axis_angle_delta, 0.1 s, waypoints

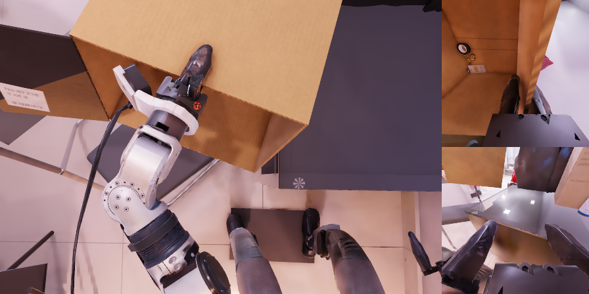R 196 -225 101, 90 36 -25, 37 -93 -1, 79. L 465 248 397, 88 -39 -26, 21 -17 96, 4. Camera 299 208 846, 9 4 -100, 3 -100 -3

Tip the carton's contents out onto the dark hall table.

right position: 0.0 0.0 0.1; rotation: 0.73 0.04 -0.68 0.7
left position: 0.9 0.4 4.9; rotation: -0.89 -0.35 0.29 13.3; gripper: 0.0
